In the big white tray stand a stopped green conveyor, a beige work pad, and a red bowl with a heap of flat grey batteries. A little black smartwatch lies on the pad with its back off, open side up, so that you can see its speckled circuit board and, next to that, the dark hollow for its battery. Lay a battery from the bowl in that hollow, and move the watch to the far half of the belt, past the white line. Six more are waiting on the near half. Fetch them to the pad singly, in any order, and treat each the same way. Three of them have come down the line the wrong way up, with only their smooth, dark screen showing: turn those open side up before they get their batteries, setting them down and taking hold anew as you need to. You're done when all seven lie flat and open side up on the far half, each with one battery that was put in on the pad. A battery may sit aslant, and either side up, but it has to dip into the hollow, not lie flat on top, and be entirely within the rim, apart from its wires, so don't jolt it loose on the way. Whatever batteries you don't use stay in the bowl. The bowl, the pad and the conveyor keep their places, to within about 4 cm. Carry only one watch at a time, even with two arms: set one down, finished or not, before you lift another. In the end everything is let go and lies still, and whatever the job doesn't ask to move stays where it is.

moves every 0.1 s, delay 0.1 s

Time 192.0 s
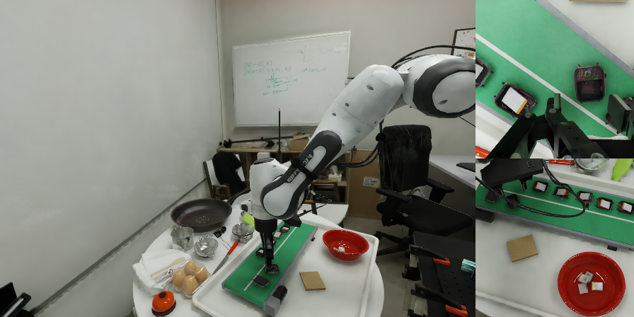C514 R519634419503600499501499400055e599497374

R508511495501490503500
R505509499501493503500
R503508501501495503500
R501506502501496503500
R500505503501497504500
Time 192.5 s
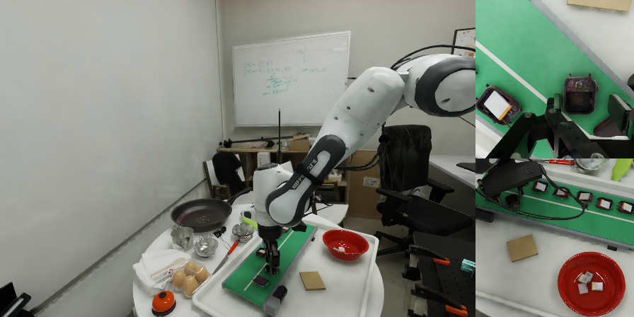C514 R522637415503600499511499401055e599496373

R500504503501497504500
R500503503501497503500
R500503502500497503500
R500503502500497503500
R501502502500498503500
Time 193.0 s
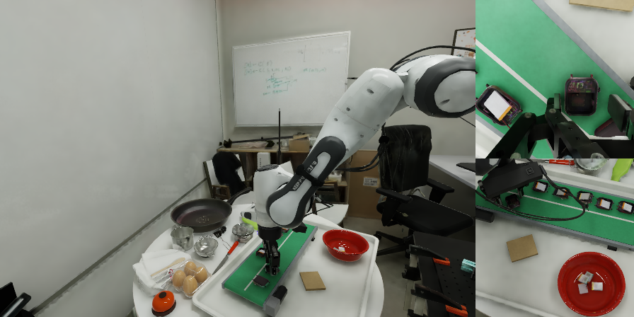C514 R521638416502600500513500401055e598497373

R501502501
hold
R500499498
R499498498
R499498498
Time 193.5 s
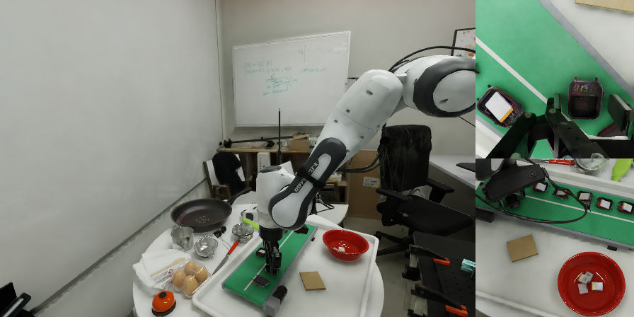C514 R522639417500600500514500401055e598497374

R500498499
R500498499
R500498499
R500498500
R500498500500500500460
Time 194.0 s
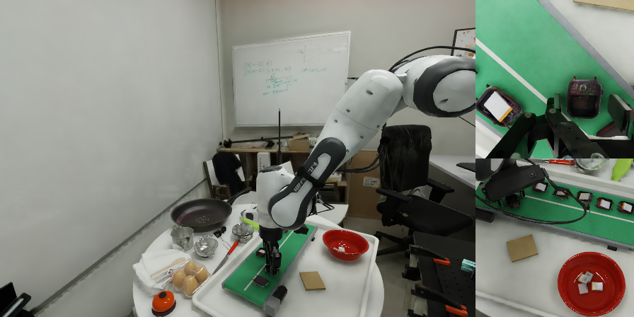C514 R522639416500600500514500401055e598497374

R501498500500500500460
R501499499500500500460
R501500499500500499460
R502500499500500499464
R501500499500500499464
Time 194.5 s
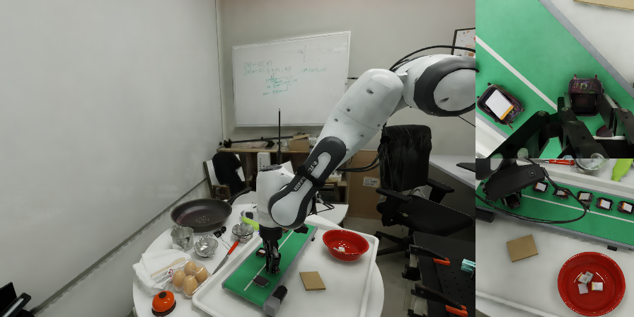C514 R521638416500600500514500401035e599496374

R501500499500500499464
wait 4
R501499500
R501498500
R502492501
R502487501
R511481501
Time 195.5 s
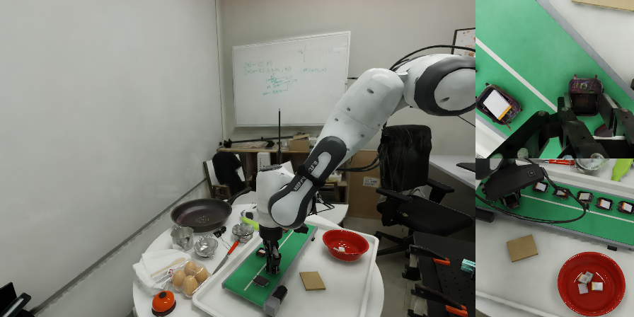C514 R521638416500600500514500401035e599496374

R521477500
R542478498
R559481497
R572489496
R578496496
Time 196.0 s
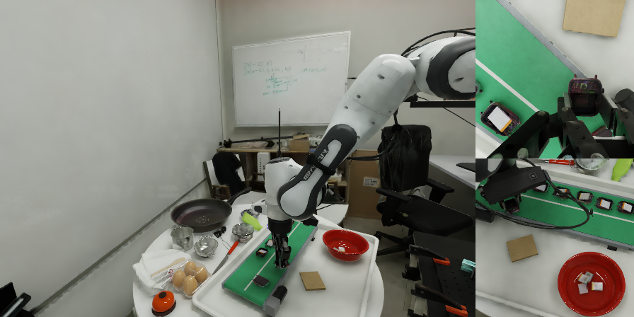C514 R529633415502600498513498401035e603489373

R568509496502499502490
R556518497502499503490
R534525499501499503490
R517530501501499504490
R504527504501500504490
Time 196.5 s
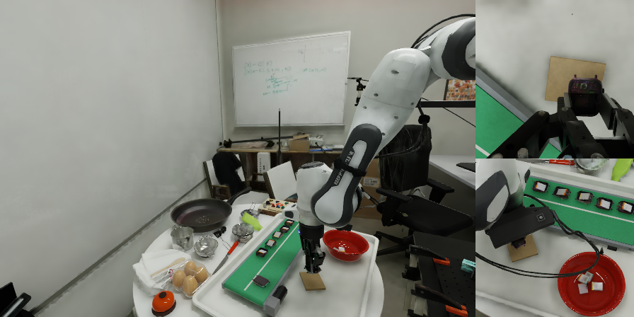C514 R555637412503600499514498401035e610482373

R497526506502500503490
R494522507502500503490
R491518507502500503490
R489514508501500503490
R489511509501500503490
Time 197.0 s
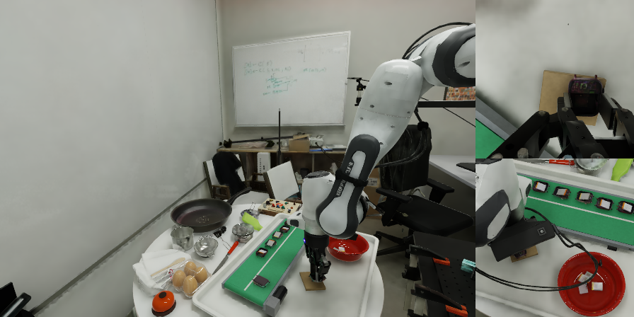C514 R558643411503600499514499401035e607484375

R489508509501500503490
R489507509501500503490
R489507508501500503490
R489507508501500503490
R491507507501500503490
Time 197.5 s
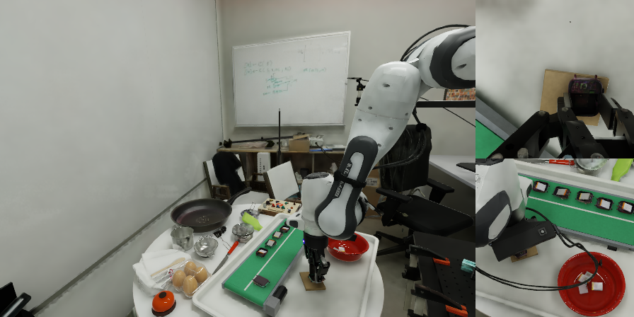C514 R557644412502600499514499401035e607486376

R494505505
R497503503501500501520
R499501501501500500520
R499499499500500500520
R500499499500500500513
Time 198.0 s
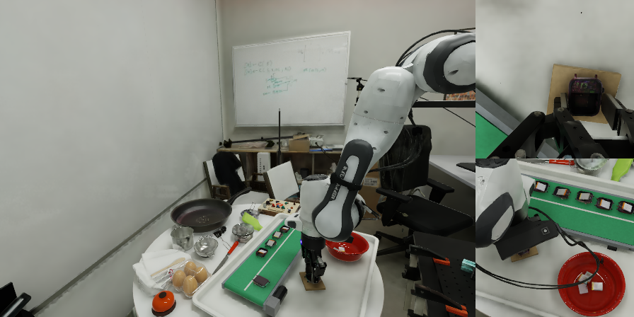C514 R555646414500600500514500401042e606488377

R501499499
hold
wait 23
R500495500
R500490500
R501478501500502500500
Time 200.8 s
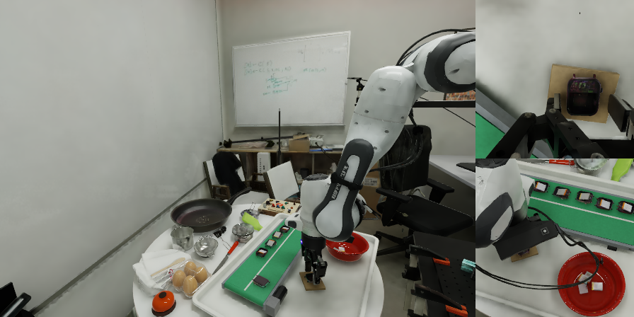C514 R555646413500600500514500401055e606487377

R503467502500503499500
R510460506500512499500
R517457509500520498500
R528465517500534498475
R536474523500544498475
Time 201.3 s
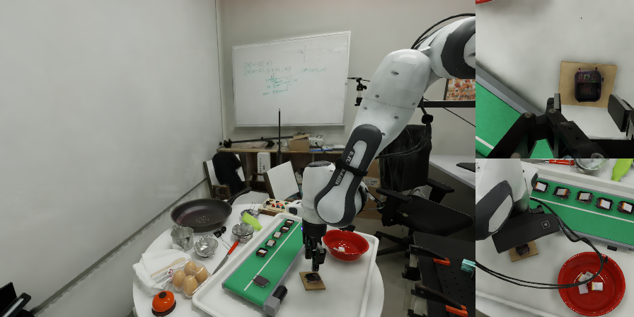C514 R556635417498600503503503400054e611480374

R543485529500555498478
R547493534501562499488
R548498537502567500500
R548500538503569500500
R546500540503570501500
